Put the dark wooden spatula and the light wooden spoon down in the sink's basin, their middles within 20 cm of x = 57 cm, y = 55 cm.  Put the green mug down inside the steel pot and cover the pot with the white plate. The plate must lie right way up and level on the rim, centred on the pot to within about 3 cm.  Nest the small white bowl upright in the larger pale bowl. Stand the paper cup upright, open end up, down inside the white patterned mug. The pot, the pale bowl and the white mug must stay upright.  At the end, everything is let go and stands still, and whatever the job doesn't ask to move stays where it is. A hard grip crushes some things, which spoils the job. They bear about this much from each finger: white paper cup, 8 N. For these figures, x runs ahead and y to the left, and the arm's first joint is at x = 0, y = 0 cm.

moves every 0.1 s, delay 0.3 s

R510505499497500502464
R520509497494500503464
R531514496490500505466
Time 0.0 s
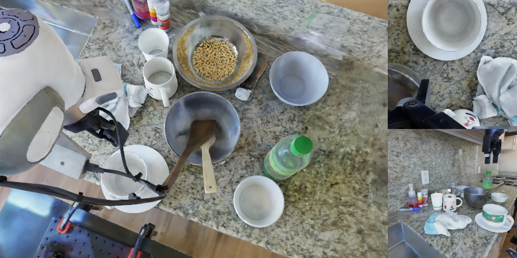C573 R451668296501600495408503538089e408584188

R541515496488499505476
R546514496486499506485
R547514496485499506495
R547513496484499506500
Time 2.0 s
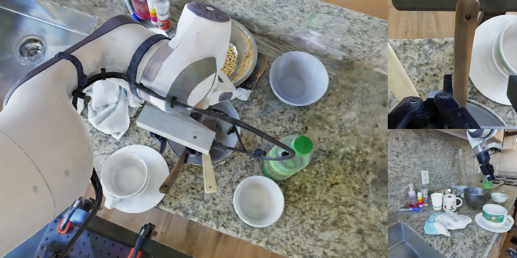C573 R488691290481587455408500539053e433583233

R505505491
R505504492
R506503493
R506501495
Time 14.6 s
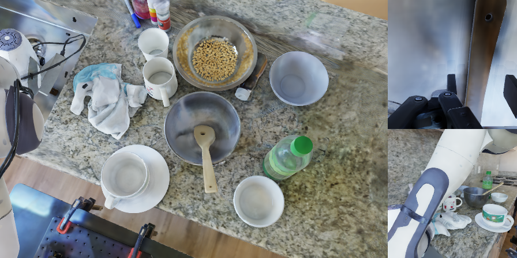C573 R361783375479597508464500407047e405642291

hold
hold
hold
hold
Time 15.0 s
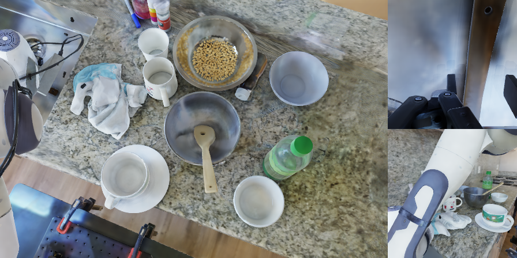C573 R359784375479597508465500406047e405642291

hold
hold
hold
hold
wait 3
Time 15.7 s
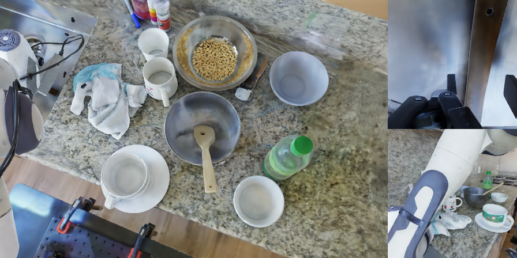C573 R360784376479597508464500407047e405643291

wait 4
R501484499
R502468499
R504445498
R505427494
R513418490498500498500
R521415486497500497500
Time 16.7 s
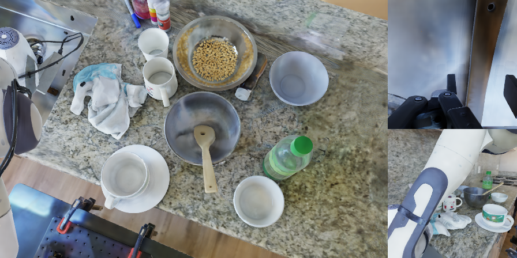C573 R359781377479597509464501407047e405640291

R532429484495500494540
R542445485495500491540
R549463487494499488540
R551476490495499486531
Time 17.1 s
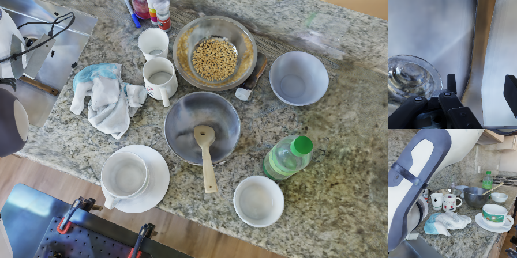C573 R361759379481598508463501407048e406627286

R549482492495499486522
R547484495495499486513
R545483498495499486500
R544481501495500486500
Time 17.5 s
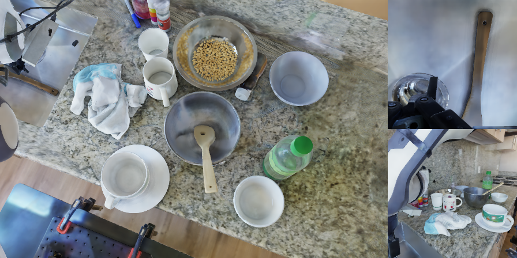C573 R375747378492600502463500407080e408617281

R543481503495500486500
R543481504495499486500
R543482505495499486500
R543483506495499486500
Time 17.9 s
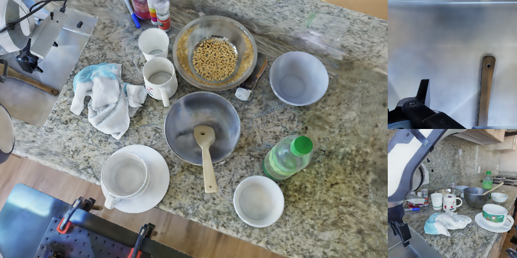C573 R391742377508600496463499407089e408615280

R543483506495499486500
R543485507495499486500
R542487508495499486500
R542489509495499486500
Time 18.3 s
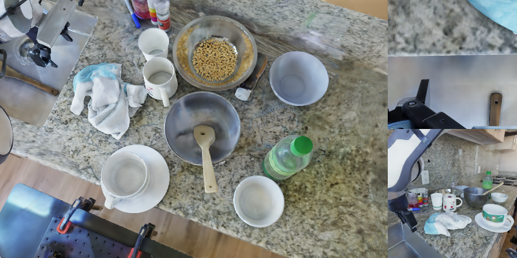C573 R403736378521597491463499407089e407615280

R542491509495498486500
R542491510495498486500
R542491510495498486500
R542491510495498487500
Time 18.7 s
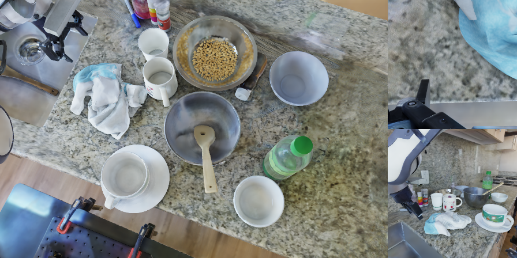C573 R417730378535593485463499407089e407616280

R542491511494498487500
R542491511494498487500
R542491511493497487500
R541492511493496487500
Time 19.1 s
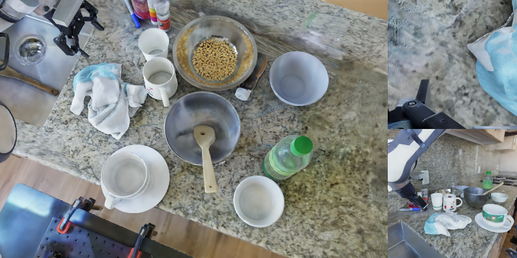C573 R431725379548586481462501408089e407619282

R529496510494496491500
R526503509494496493500
R524507507494496494500
R525510506495496495500
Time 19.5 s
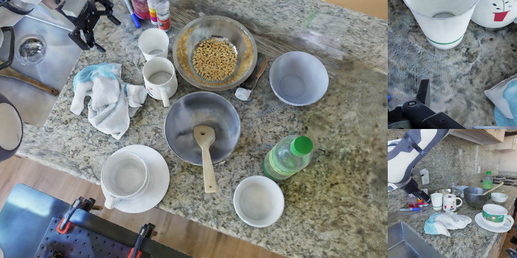C573 R444720381559577477461502408089e407623284

R520510505495496496500
R515513504496496498500
R511515503496496500500
R509516503497496501500
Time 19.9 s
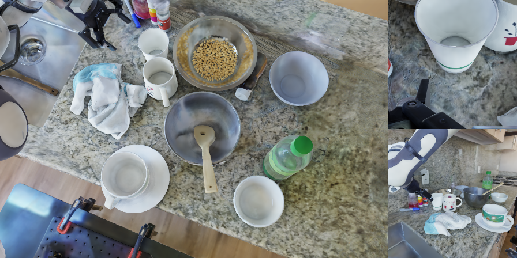C573 R452720381565572475461503408089e408627286

R508516503497496501500
R509516504497496501500
R509517504498496502500
R509518504498496502500
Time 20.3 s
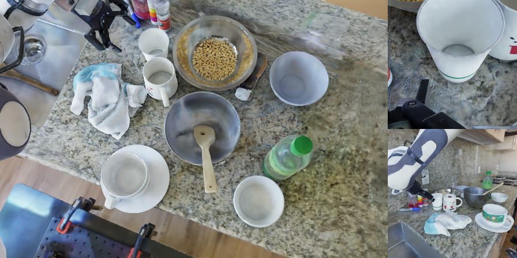C573 R454721381566570474461502408089e408628287

R508516505499496502500
R506514506499496503500
R504513507499496503500
R503512507499496503500
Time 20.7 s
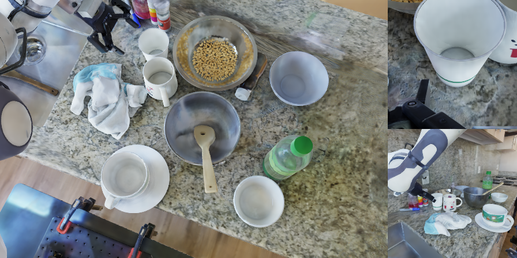C573 R456723380567569472461501408089e408629288

R503512508499496503500
R503512508499496503500
R503511507500496503500
R502508505500497502500
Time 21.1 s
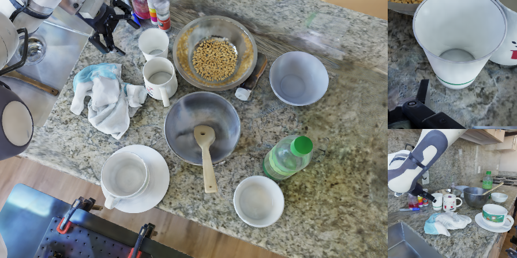C573 R456724380567569472461501408089e408630288

R500505503
R498501501
R497499501
R498498500
